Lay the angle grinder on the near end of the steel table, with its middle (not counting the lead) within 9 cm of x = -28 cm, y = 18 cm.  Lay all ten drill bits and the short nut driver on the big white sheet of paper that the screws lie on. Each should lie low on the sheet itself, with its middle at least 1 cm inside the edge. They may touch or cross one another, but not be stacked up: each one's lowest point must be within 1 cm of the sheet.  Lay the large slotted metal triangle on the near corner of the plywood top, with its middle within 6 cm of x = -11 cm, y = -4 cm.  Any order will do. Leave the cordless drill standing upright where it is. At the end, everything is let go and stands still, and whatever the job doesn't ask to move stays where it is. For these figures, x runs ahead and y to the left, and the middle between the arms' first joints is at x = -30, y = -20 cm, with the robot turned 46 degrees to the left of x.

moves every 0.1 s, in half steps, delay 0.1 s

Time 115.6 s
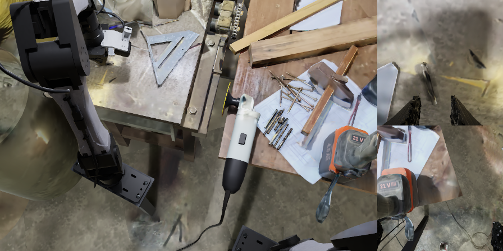C568 R622629287519590539588503452094 L438694383499600498495498400029

L490492502
L494494500
L497496497
L499498496
L500498494
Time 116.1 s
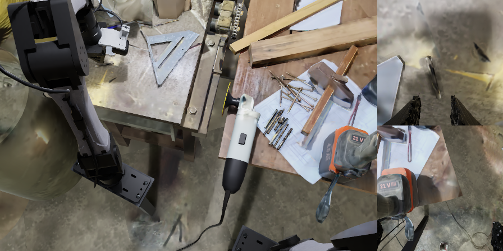C568 R622629287519590539588503452094 L437693384499600500494500400029

L500498494
L500498494
L500498496
hold
hold
hold
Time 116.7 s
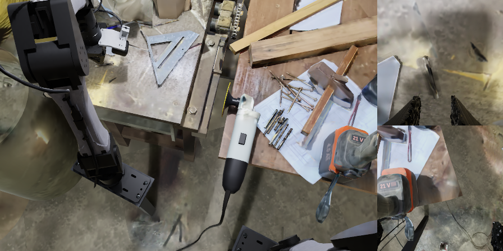C568 R622629287519590539588503452094 L437693383499600499494499400029

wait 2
L498508505503486501500
L497518510503472501500
L498530511503468501500
L497540514502470499500
L497544514502474499500
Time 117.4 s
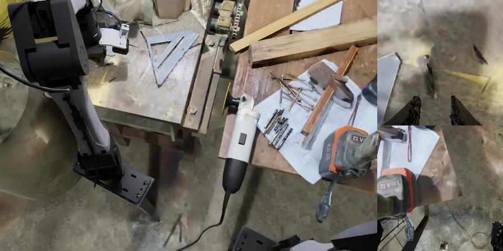C568 R622629287519590539588503452094 L437694383499600498503498400029

L498538511502480499500
L499534509504486500500
L500534504504490500500
L501538502502494499500
L500540500
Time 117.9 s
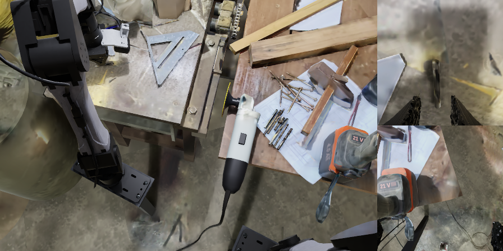C568 R622629287519590539588503452094 L436697385499600499511499401029

L501540502
L500536500
L501530497
L501526497
L501524497
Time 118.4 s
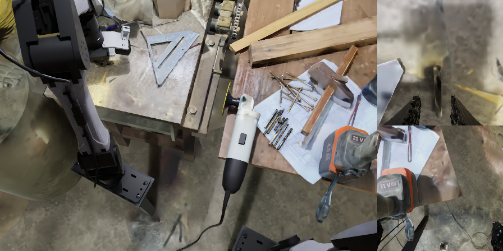C568 R622629287519590539588503452094 L436700385499600499511499401029

L501522497
L501522497
L500520496
L500512500
L501504502
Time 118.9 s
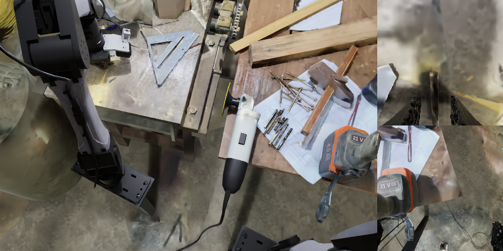C568 R622629287519590539588503452094 L436703384499600498512499401029

hold
hold
L501500502502500499471
L501500502502500499471
L500500500500500500490
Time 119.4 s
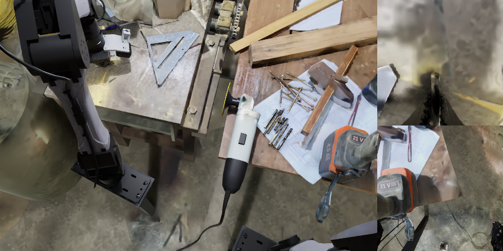C568 R622629287519590539588503452094 L436703385499600499513499401008

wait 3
L501470497
L501442497
L529408487500494500496
L553376482502490499496
L585364471504484500496
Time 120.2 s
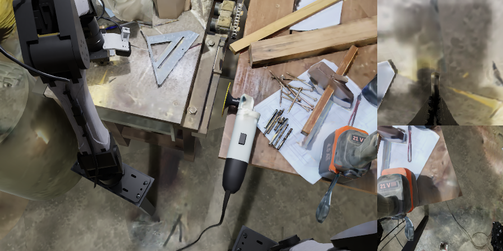C568 R622629287519590539588503452094 L437699383499600497515497401005

L610366463504480500496
L617384452500476500496
L610394446497472499496
L595406452500472500496
L584414457502472499496
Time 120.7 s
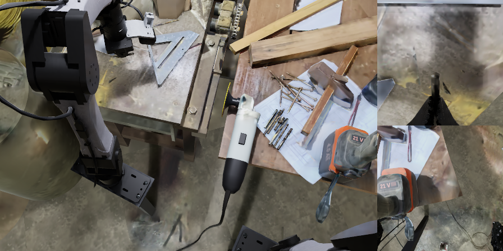C568 R622629287519590539588503452094 L457681377498600498524499403006

L576424459502474499496
L575434462502476499496
L579444461504478499496
L581450460506480498496
L582454462506480498496
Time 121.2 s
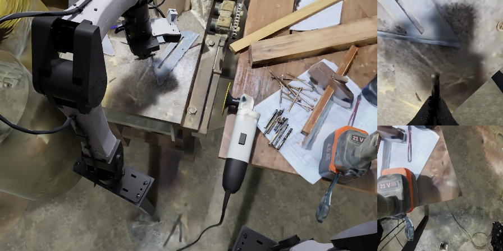C568 R622629287519590539588503452094 L473675370497600496536498407006

L581458464507478497496
L581460466507478497496
L584462467507478497496
L585464469507478495495
L585468469505478496495
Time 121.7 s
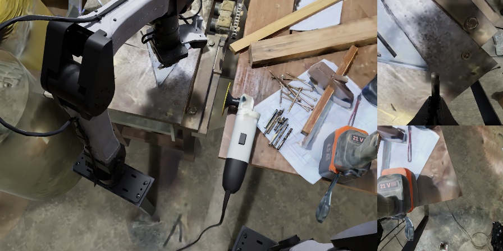C568 R622629287519590539588503452094 L490673363497600497545499411006

L582474468503478497495
L584480467501480497495
L583482465499480498495
L585482465501480497495
L585480465501480497495
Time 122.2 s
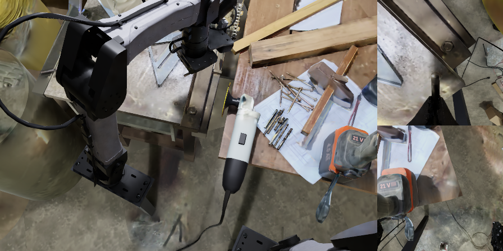C568 R622629287519590539588503452094 L506671357497600499553501415006

L585480465501480497495
L585482465499480498495
L582482464500480500495
L582482462500480500495
L581482460500480500495
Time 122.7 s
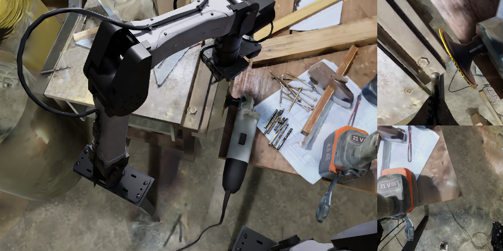C568 R622629287519590539588503452094 L523671351498600500562501421006

L579484461499480498495
L577486461500480500495
L576496459498480501495
L576504459498482501495
L570518460498482501495
